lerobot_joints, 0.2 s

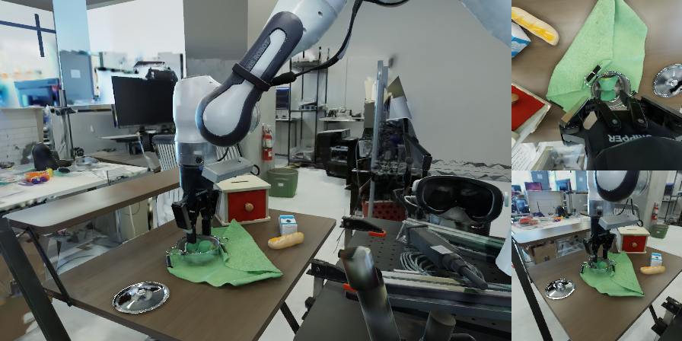R joints 2 41 10 -104 -13 145 21, 629 133 55, 0 0 -100, 1 100 0, 50. Camera 165 683 356, 49 -85 -21, -87 -50 0
{"j1.pos": 1.7, "j2.pos": 40.6, "j3.pos": 10.2, "j4.pos": -104.4, "j5.pos": -13.3, "j6.pos": 144.8, "j7.pos": 21.0, "grip.pos": 56}

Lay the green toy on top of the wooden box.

{"j1.pos": 2.0, "j2.pos": 43.4, "j3.pos": 9.9, "j4.pos": -102.6, "j5.pos": -13.8, "j6.pos": 145.8, "j7.pos": 20.8, "grip.pos": 56}
